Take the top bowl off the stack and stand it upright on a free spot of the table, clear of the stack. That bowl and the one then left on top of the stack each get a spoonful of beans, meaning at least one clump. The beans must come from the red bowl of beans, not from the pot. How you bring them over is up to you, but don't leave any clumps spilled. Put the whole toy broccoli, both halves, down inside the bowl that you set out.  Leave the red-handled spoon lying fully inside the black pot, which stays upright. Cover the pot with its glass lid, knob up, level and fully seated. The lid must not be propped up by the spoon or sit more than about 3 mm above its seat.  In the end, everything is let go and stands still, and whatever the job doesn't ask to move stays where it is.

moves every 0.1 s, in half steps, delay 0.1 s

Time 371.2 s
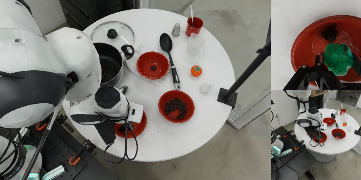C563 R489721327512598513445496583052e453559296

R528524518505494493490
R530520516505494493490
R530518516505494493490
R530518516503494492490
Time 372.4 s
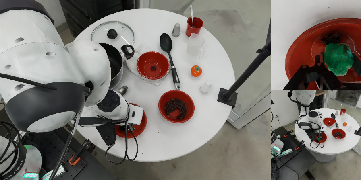C563 R490727328513598514444496583052e459566297

R518500504
R512498502
R504498503
hold
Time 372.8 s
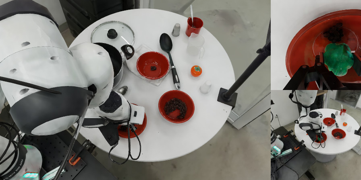C563 R492728328515598515442497581052e460567296

R497498504
R497498504
hold
hold
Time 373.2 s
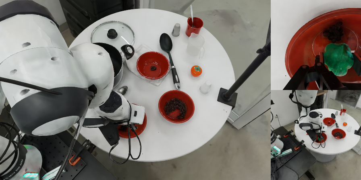C563 R492728329515598515442497581052e460568296

hold
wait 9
R498498498500502500517
R498498498500502500517
R498498498500502500517
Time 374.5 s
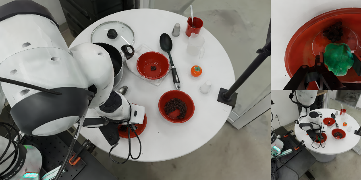C563 R493728329515598515442496581055e460568296

R498498500500502500511
hold
hold
hold
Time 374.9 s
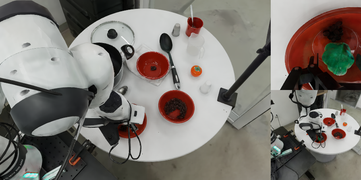C563 R493728329515598515442496581069e460568296

hold
hold
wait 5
R500476500
R500456500
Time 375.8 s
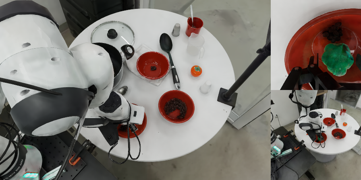C563 R492728329515598515443496582069e459567296

R494428503499498506500
R485408506500496514500
R461416523501496522500
R441426536500496526500
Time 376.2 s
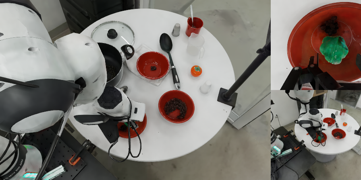C563 R492720330514598516442495581069e454561295

R428446541501496524500
R419462545499498522500
R417474549499498520500
R421480550500498518500
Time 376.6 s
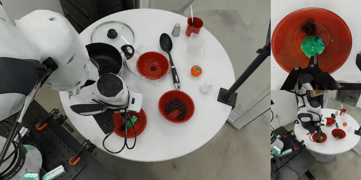C563 R484712337503598517442488581069e445552295

R429484547500498516500
R440486538500498516500
R450486529498498514500
R460488525498498512500
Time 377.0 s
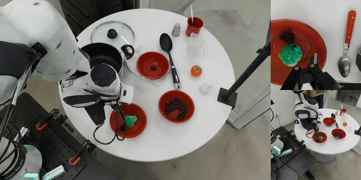C563 R473711344497598517442484580069e441550298

R467488522499498510500
R476490515499498508500
R478492513499500508500
R480492511499500508500
